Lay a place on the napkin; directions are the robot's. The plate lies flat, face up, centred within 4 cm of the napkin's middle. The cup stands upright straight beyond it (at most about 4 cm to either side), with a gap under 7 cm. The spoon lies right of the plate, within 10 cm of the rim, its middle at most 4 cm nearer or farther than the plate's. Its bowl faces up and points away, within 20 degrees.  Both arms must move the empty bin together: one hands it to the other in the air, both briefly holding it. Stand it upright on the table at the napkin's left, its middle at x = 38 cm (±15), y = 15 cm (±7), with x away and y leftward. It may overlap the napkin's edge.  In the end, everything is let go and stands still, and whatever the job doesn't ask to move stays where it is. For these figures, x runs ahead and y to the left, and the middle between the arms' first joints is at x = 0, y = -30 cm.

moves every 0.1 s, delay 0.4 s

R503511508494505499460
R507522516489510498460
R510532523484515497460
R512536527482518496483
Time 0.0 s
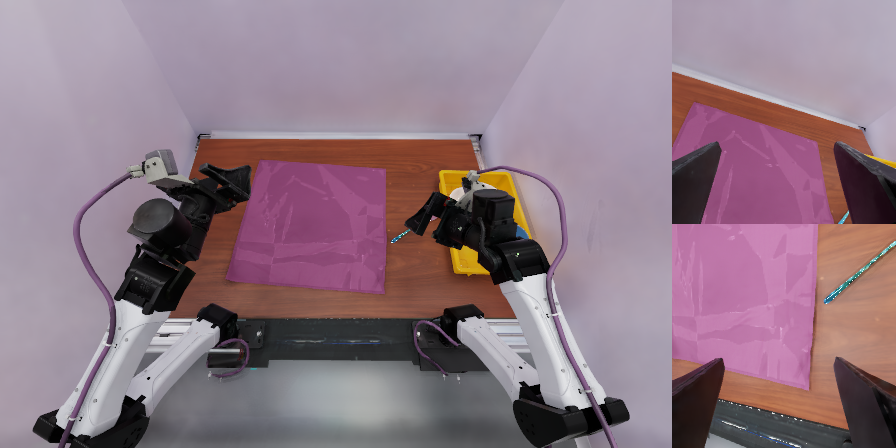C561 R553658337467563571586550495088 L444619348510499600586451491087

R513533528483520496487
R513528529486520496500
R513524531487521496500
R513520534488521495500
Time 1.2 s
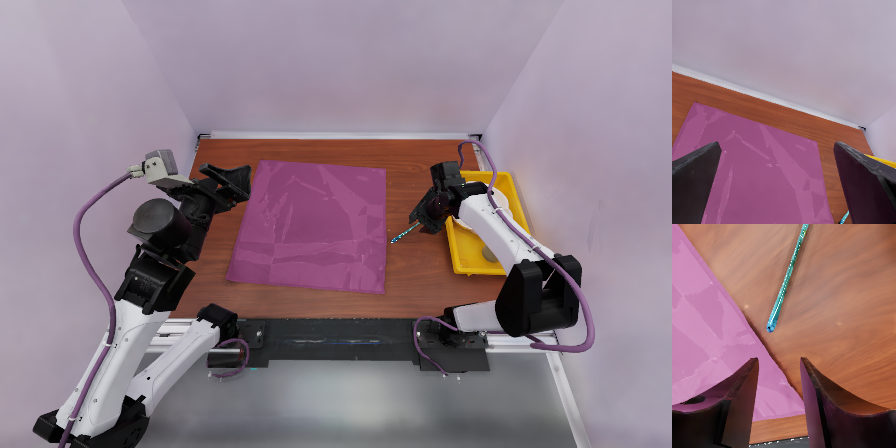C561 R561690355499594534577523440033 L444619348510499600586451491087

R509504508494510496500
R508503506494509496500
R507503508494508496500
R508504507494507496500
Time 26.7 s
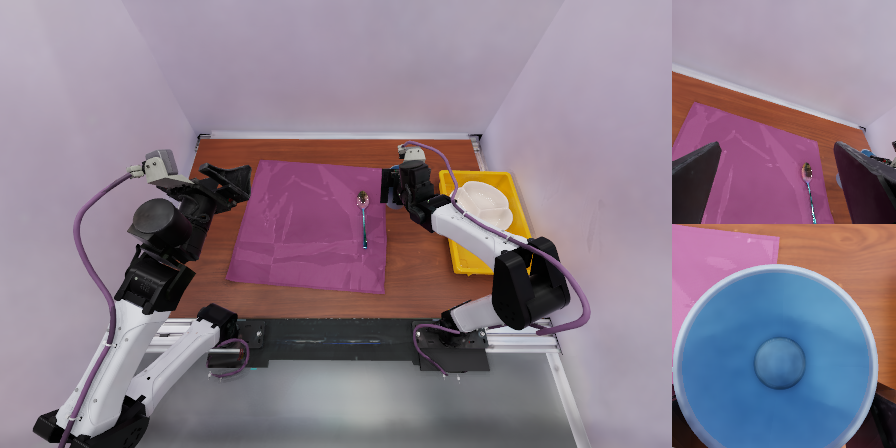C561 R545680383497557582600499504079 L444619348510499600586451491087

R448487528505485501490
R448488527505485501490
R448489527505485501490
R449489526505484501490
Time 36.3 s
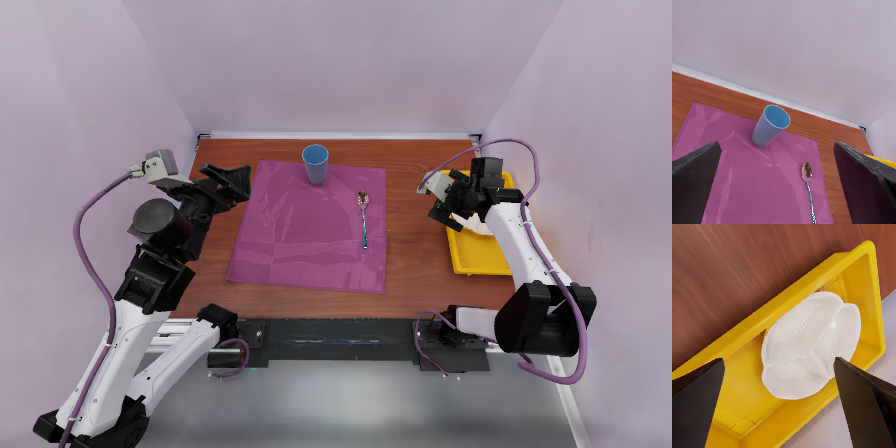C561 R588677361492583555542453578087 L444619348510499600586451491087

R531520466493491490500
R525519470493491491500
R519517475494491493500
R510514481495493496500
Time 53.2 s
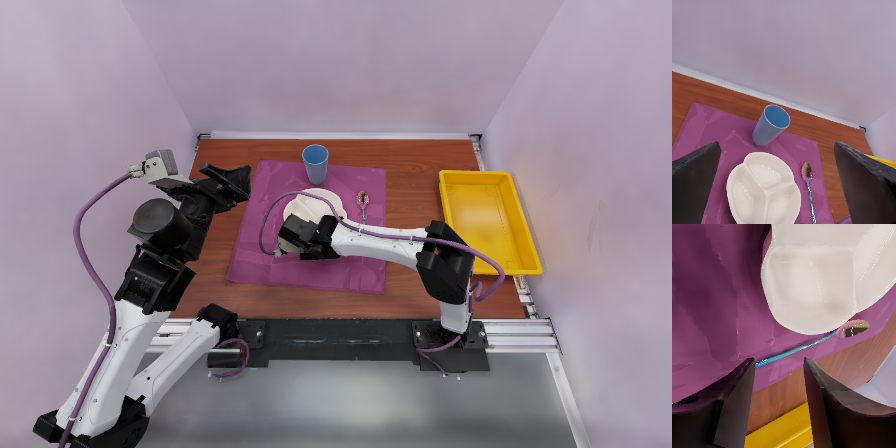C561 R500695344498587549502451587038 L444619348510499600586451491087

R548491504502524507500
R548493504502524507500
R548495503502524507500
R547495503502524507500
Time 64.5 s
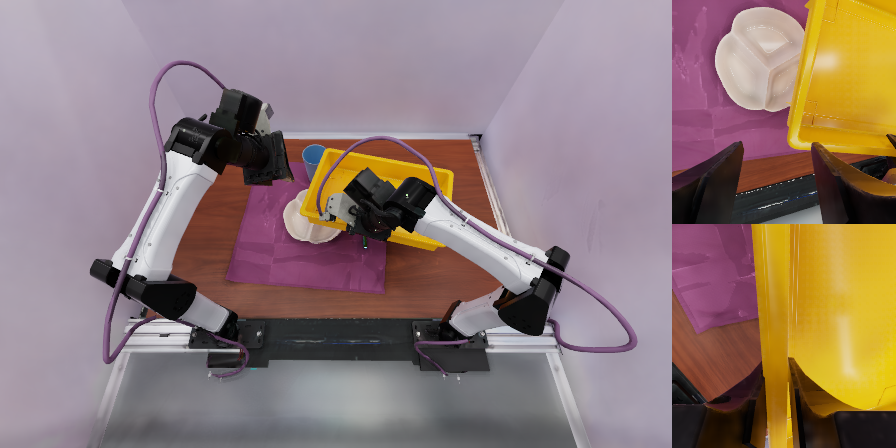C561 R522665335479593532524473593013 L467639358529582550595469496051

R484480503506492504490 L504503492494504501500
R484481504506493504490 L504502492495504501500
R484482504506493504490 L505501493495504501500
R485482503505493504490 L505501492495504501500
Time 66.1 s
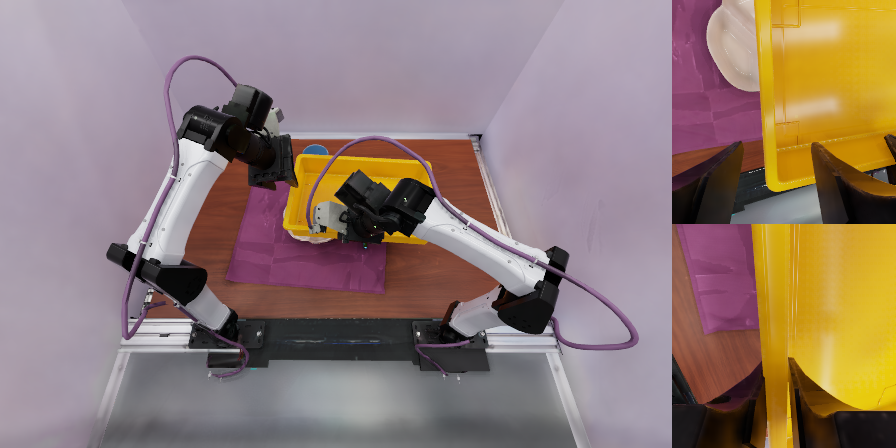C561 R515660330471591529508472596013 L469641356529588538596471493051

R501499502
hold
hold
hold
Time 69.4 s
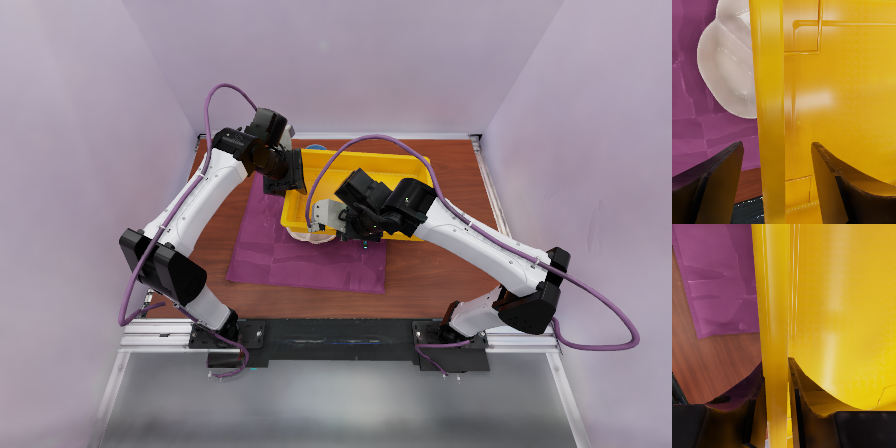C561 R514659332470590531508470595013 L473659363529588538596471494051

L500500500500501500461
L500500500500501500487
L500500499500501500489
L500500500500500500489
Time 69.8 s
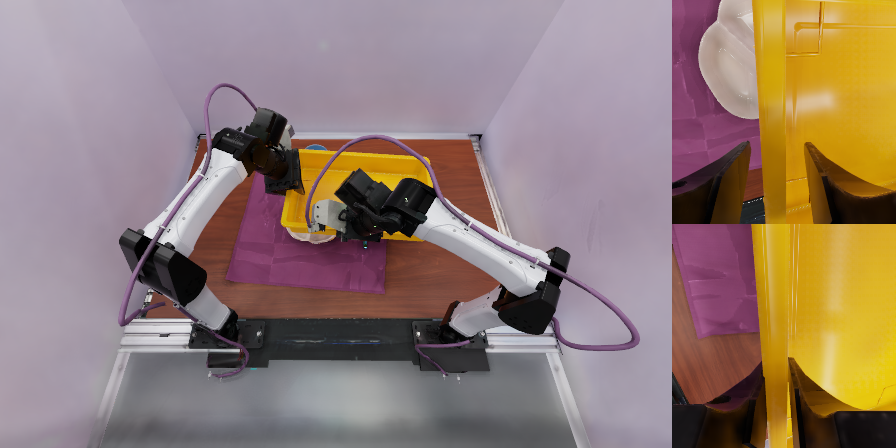C561 R514659332470590531508470595013 L473659363529588538596471494013

L500500500500500500489
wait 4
R500500500500500500539
R500501500500500500539
R500501500499500500534
R500503498 L503497500
R500505498498500498500 L505495501501501497490
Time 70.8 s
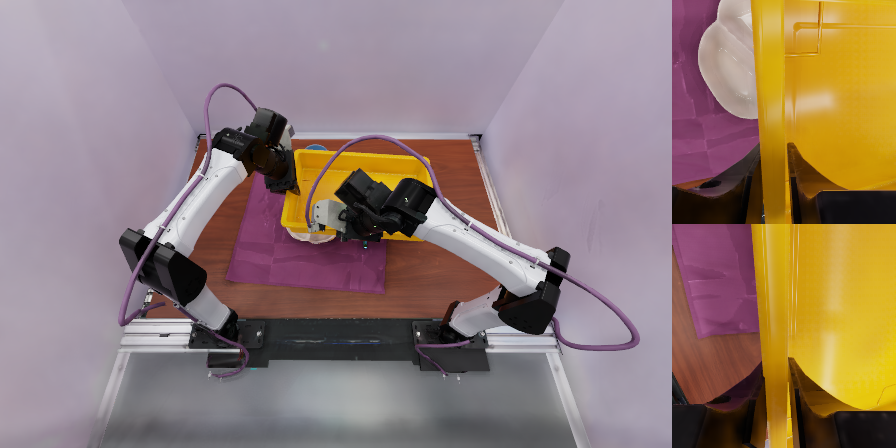C561 R514659332470590531508470595016 L473659363528588538596472494012

R500505498498500498500 L506495501501501496490
R500505498 L506495502501501496490
R505493494 L502488504503500491490
R509481489 L498480507505499486490
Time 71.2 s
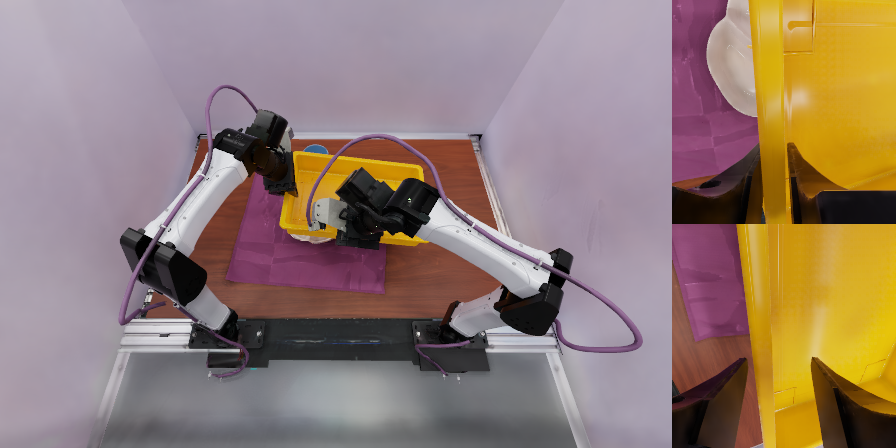C561 R514658332469589533508468594050 L471661363525589538597475495012

R513469486 L485479504506492485490
R513460484 L472478498508485488490
R521464484498504503500 L464478490508479491490
R529470485497509505500 L462478487507476493490
R537481490496515508500 L460481489506474495490
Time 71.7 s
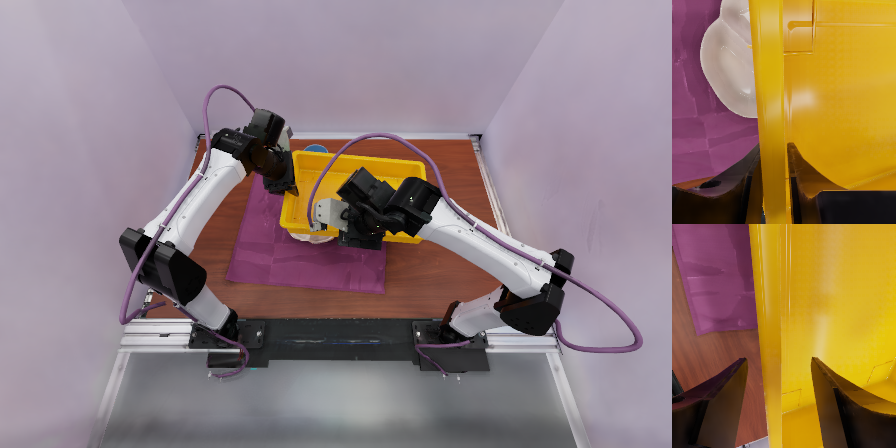C561 R516656331470590532508469595050 L471660364530588537595470496012

R541484494496519513500 L456487492505471497490
R540489498496521516500 L453491493504470499490
R537498498495520517500 L451492492504469500490
R530503500495519518500 L450491491504469500490
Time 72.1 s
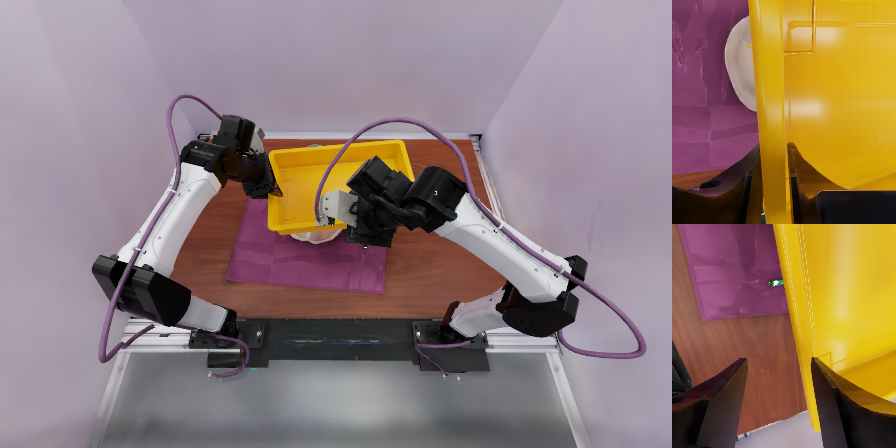C561 R522645328469589534513469594050 L458656359528584546591462514012

R524503502496519519500 L450492489504469500490
R522501504496519520500 L449493487503469500490
R521499505497518521500 L449494486503469500490
R521499506498518521500 L449495486502469501490
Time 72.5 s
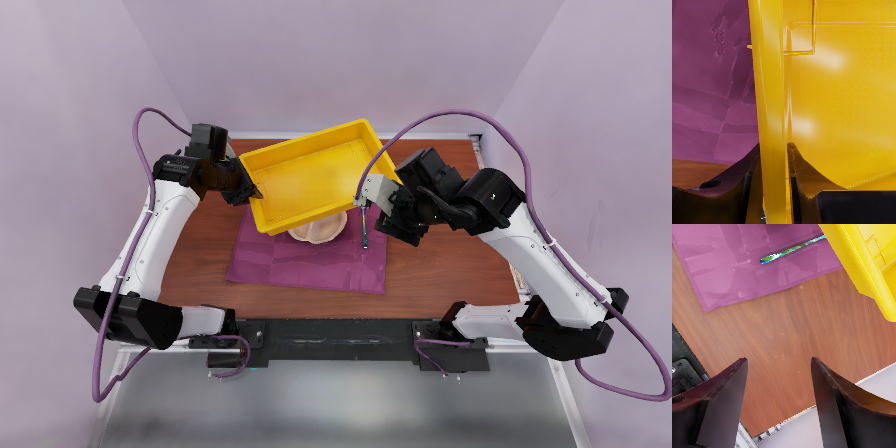C561 R537643329466585540538473589050 L445656356515583553584461537012

R521499505498517521500 L450495486502469501490
R520499505498516521500 L450495486502469501490
R519498505498515522500 L449496485502469501490
R508498504499509517500 L449497485502469501490
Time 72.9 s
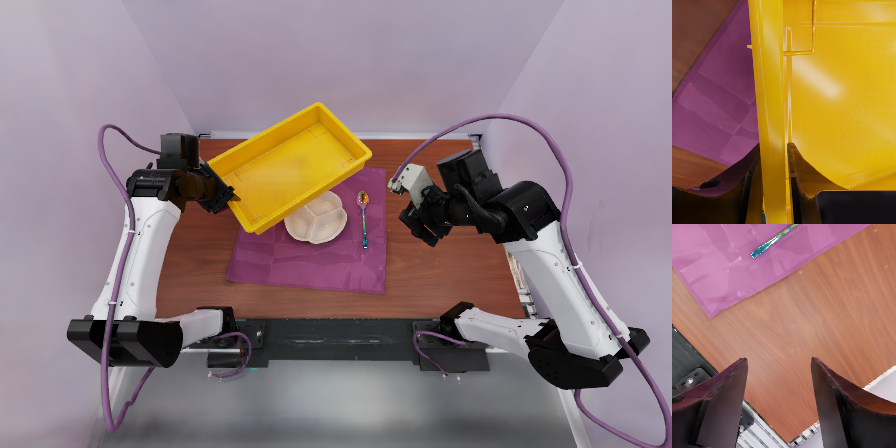C561 R548644331463580547561483577050 L431655352501583556570460559012

R497498502500502512500 L449499485503470502490
R487497501501496508500 L450503485503471502490
R489498501501496506500 L451507485503472503490
R491498502501497505500 L453511488503473503490
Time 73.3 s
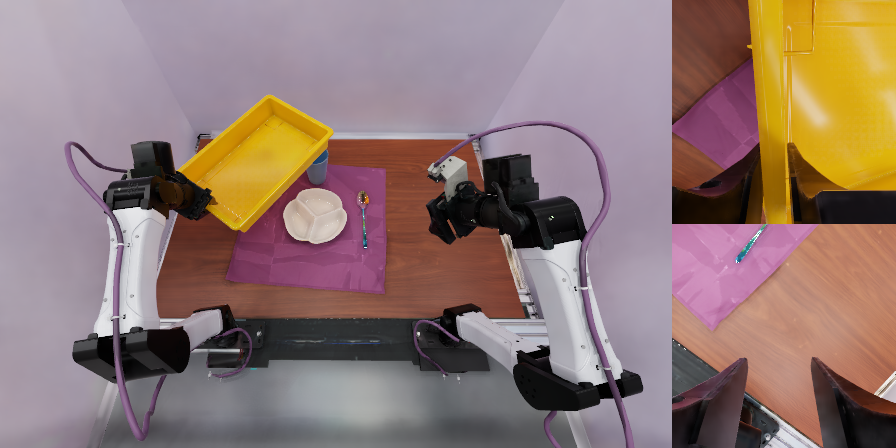C561 R560644332463575554579495561050 L416654348486583554551459576012

R492499502501498504500 L454514491505474504490
R494499502501498503500 L457519495506477505490
R496499501 L459521497507480506490
R498498500 L462523500507482507490
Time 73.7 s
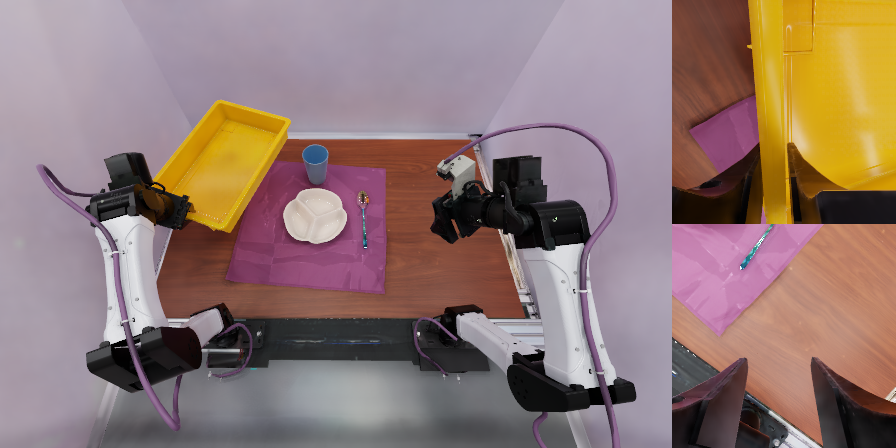C561 R558643332459574554578498563050 L405658343475585547531461587012

L464524503508484507490
L467526505508486508490
L469527505508488508490
L473527507508490509490
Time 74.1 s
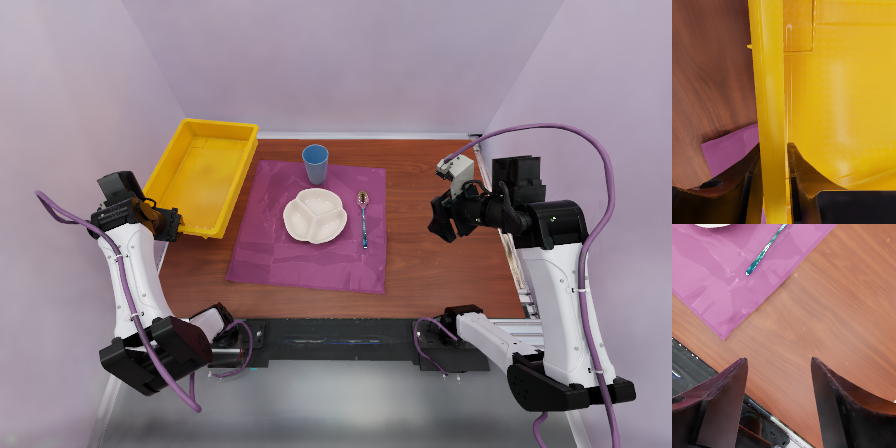C561 R556643333456572553577500564050 L396668338468586539512463592012

L476527509508492509490
L478528511508494509490
L480529512508494509490
L480517512507495509490
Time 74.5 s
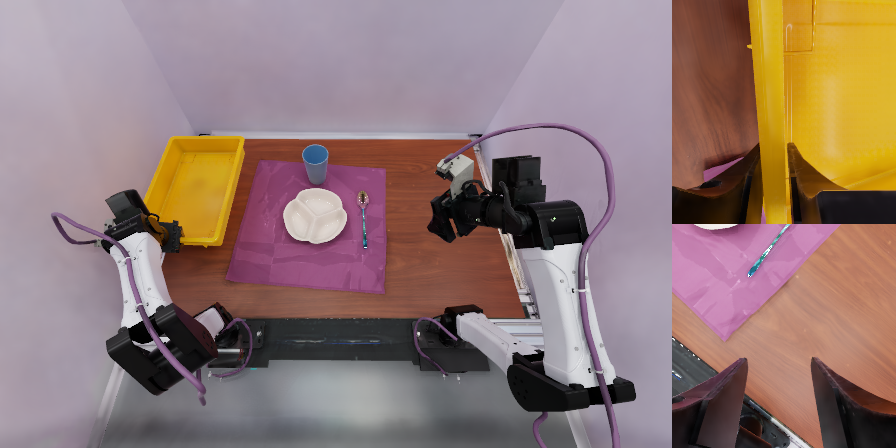C561 R556643333455572553576500564050 L390684336465587535502463593012

L481515511506495508490
L482512510505496508490
L483515508505496508490
L485510506503496507490
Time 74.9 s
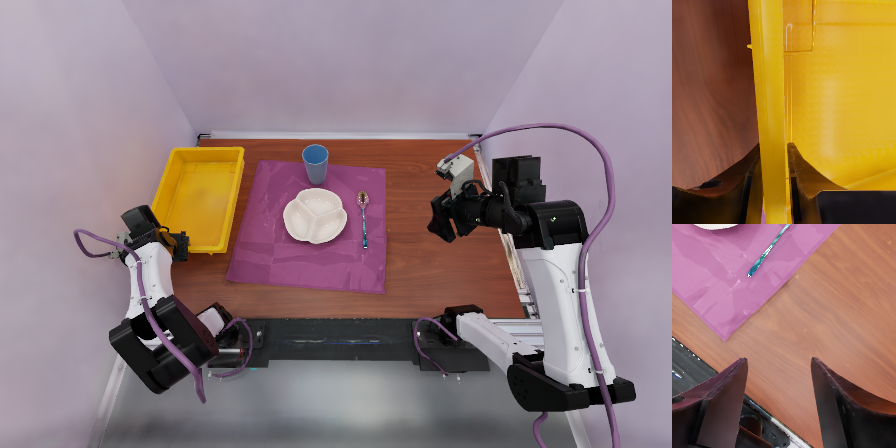C561 R556643333455572553576500564050 L390696335463586535501462593012

L487506501501496506490
L487500499499496506490
L488500497498496506490
L490503494497497505490
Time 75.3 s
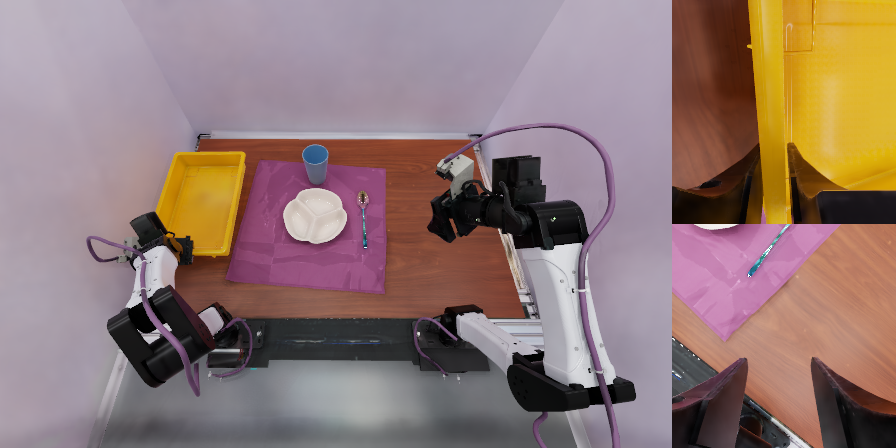C561 R556643333455572553576500564050 L389703336463586536501462592012

L492504492496497504490
L493506490495497504490
L494506489494498503490
L494507488494498503490
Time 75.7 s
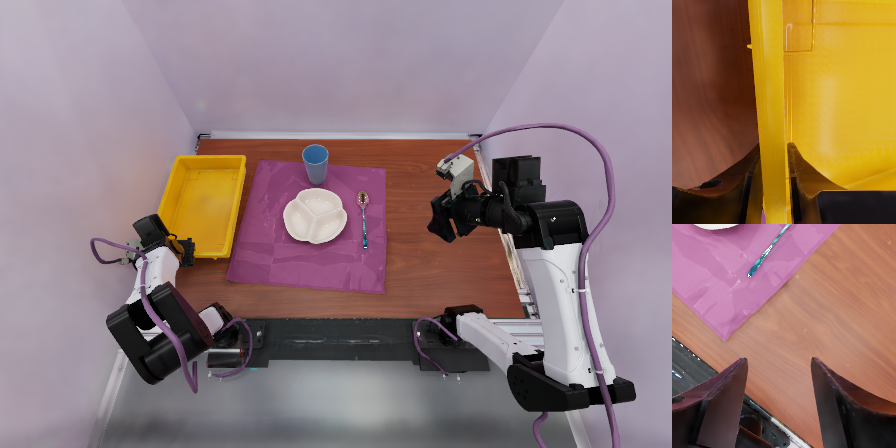C561 R556643332455572553576500564050 L389703336462586535500462593012

L494506490494498503490
L493504491495498504490
L492503493496497504490
L492503493496497504490
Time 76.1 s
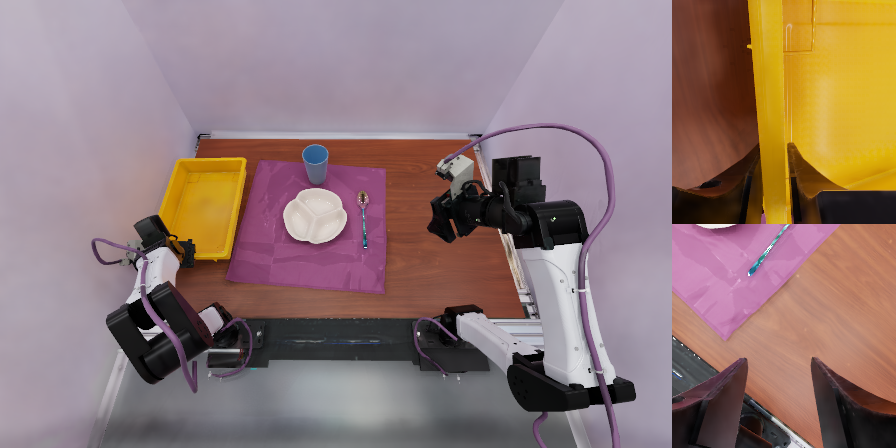C561 R556643332455572553577500564050 L389705334462587533500465594012

L493503493496497504490
L493503493496497504490
L493503493497498503490
L494502494497498503490
L497502495497499502490
L498502496
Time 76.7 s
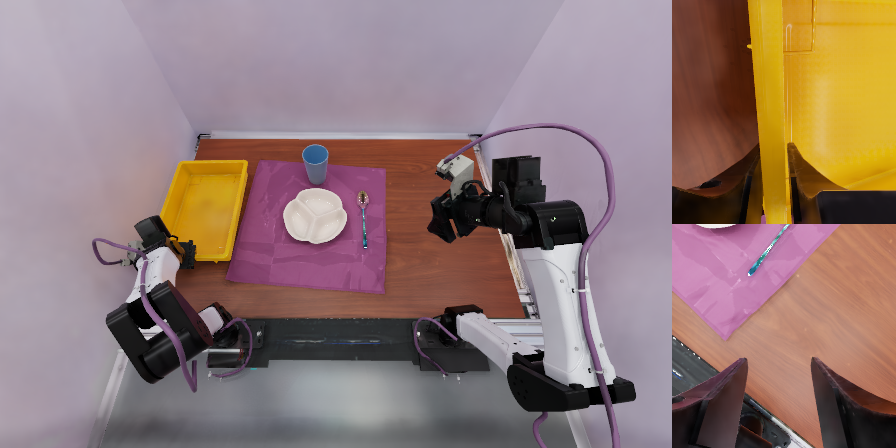C561 R556643332455572553577500564050 L389705334462587532500466594012

L500502496
L501502497
L501502497
L501502497
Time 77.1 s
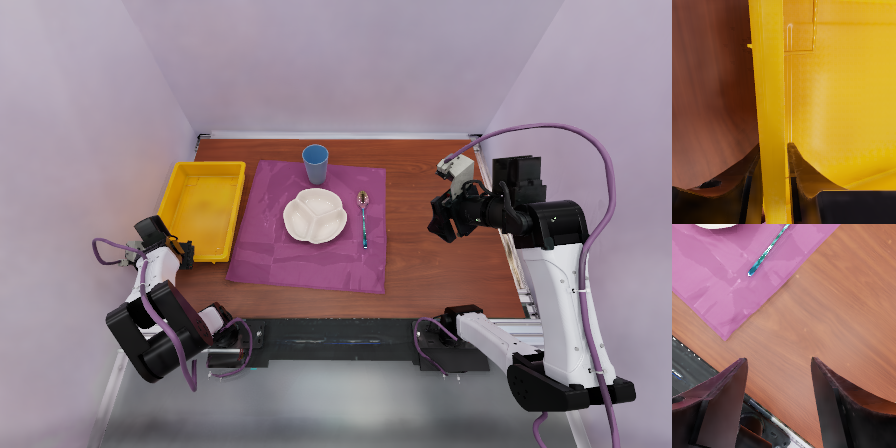C561 R556643332455572553577500564050 L388705333459586530500467594012

L501502497
L501502497
L501502497
L500502497
L500502497
L500502497
L501502498
L501501498
L501501498
L501501498
L502501498
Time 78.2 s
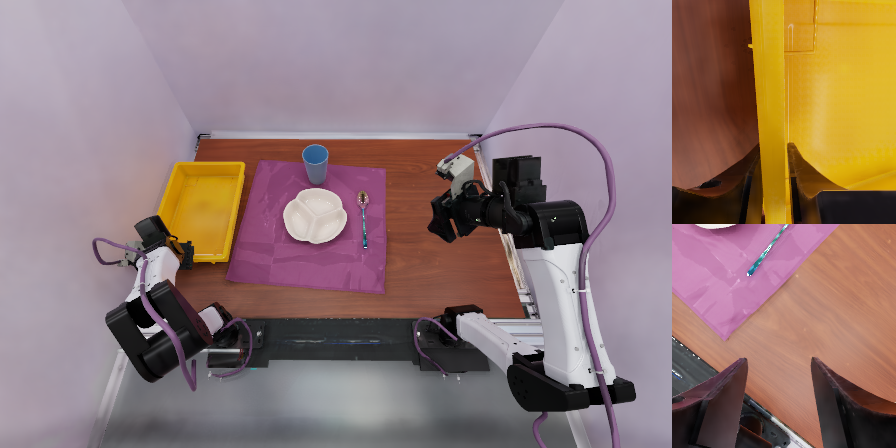C561 R556643332455572553577500564050 L387705333459586530500467595012

L502501498500500499539
L502501499500500499539
L502500500501500499534
L502498503
L501498504
L501498504
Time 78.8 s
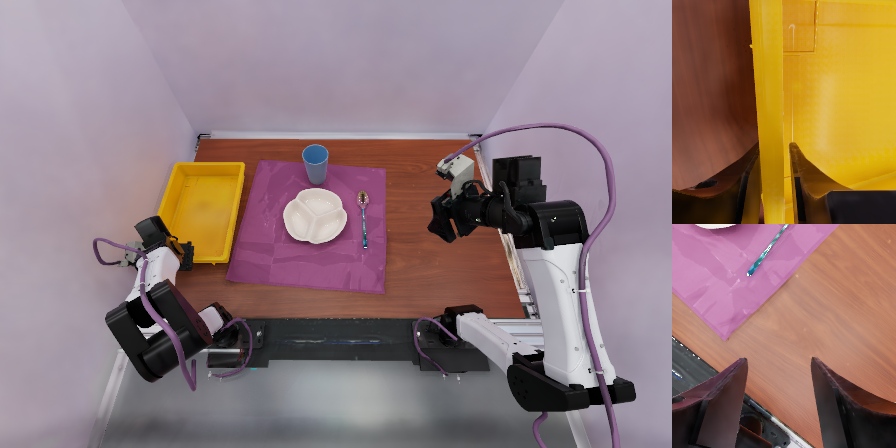C561 R556643332455572553577500564050 L387706332458587527499469595048

L501498504
L501498504
L501498503
L506485499
L512473494
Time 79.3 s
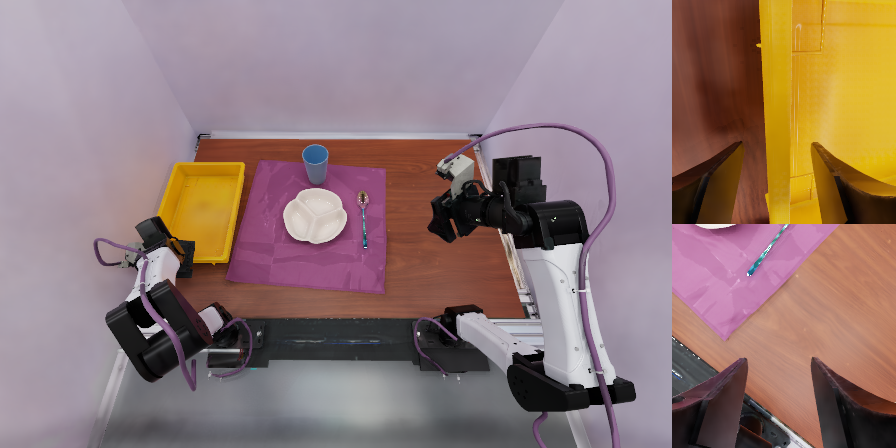C561 R556643332455572553577500564050 L388706331459587527499470595050

L517461490
L519455489
L520454489
L520457486496499499500
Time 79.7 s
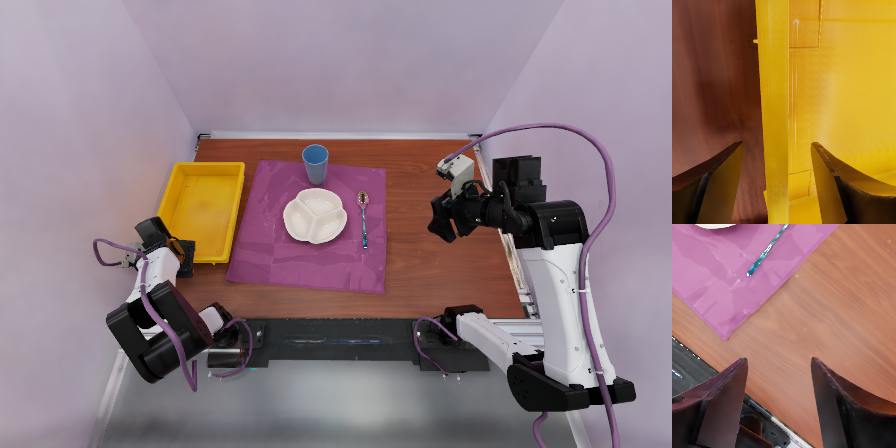C561 R556643332455572553577500564050 L389704331459587529499468595050

L515472486495499499500
L508484488495498499500
L503495491495498500500
L500496494496498501500
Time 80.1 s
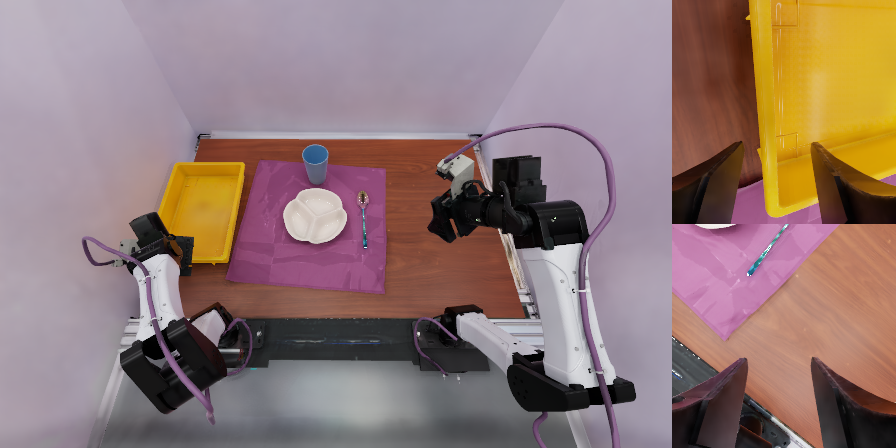C561 R556643332455572553577500564050 L394691329459585533501464593050

L498494498
L497493500
L497493502
L497495502
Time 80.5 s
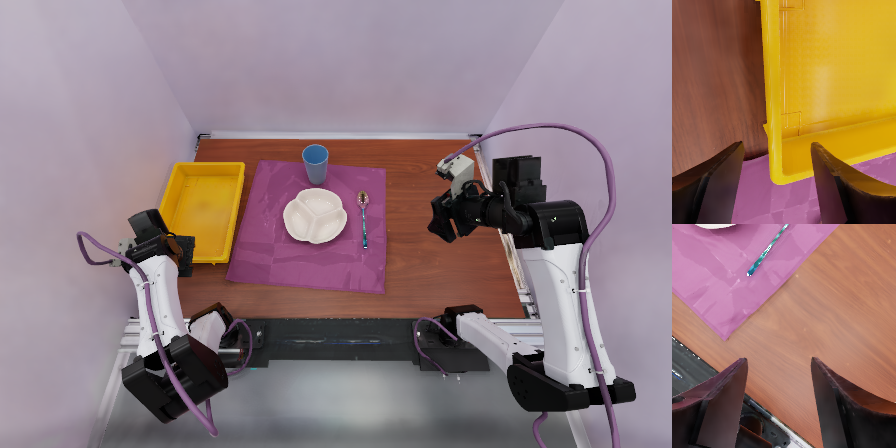C561 R556643332455572553577500564050 L397688326461587530500467594050

L498498501
hold
hold
hold
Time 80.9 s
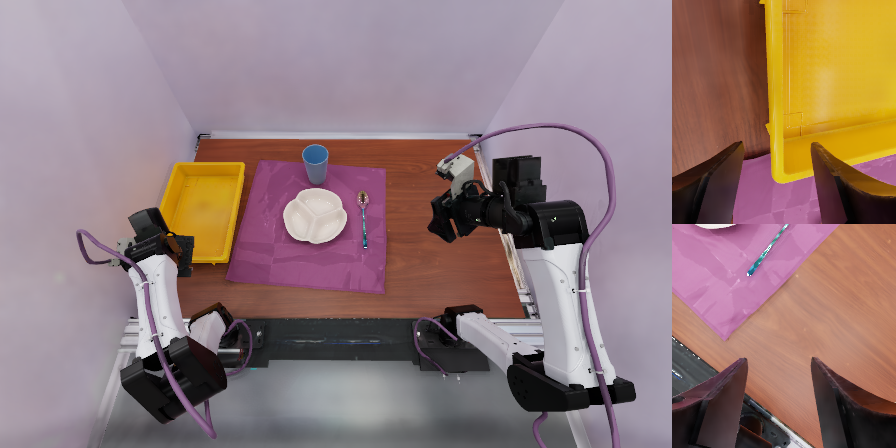C561 R556643332455572553577500564050 L397687326459587529499468595050

hold
hold
hold
hold
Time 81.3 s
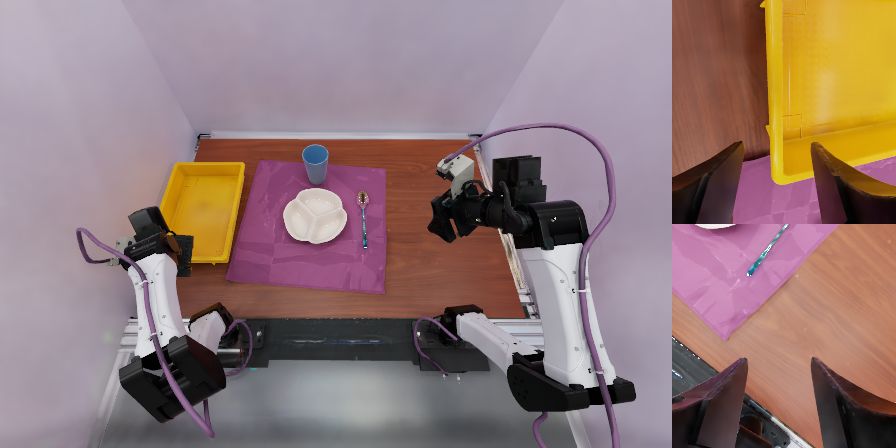C561 R556643332455572553577500564050 L396687326459587528499469595050

hold
hold
hold
hold
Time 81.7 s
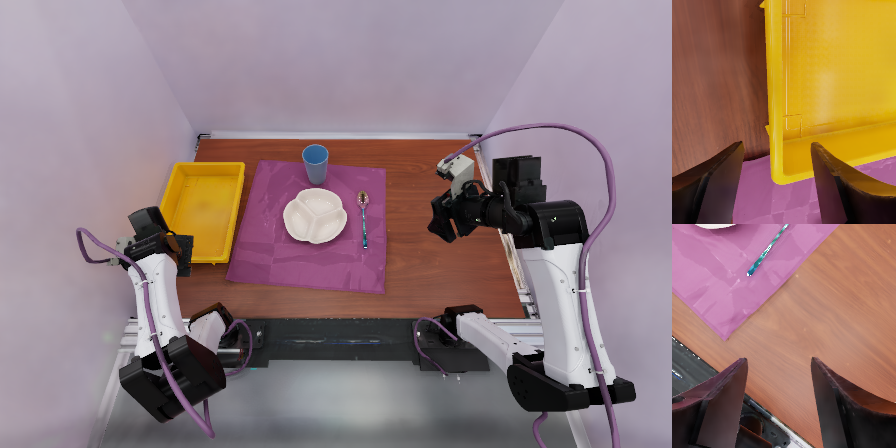C561 R556643332455572553577500564050 L396686326459587528499469595050

hold
hold
hold
hold
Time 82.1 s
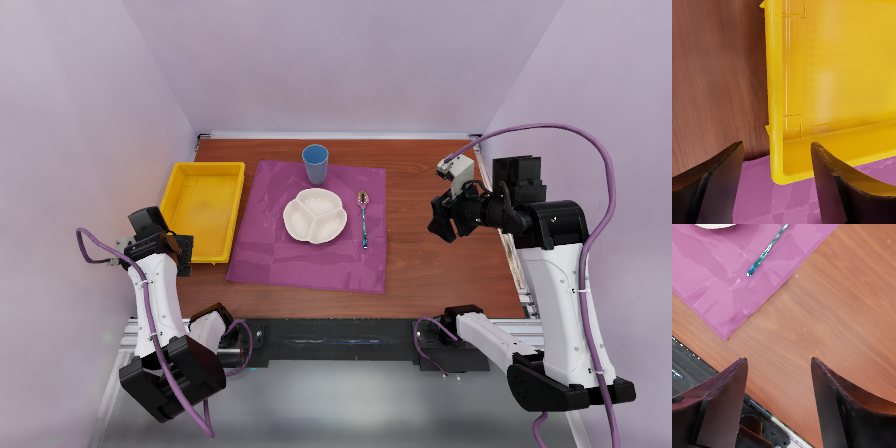C561 R556643332455572553577500564050 L396686326459587528499469595050

done
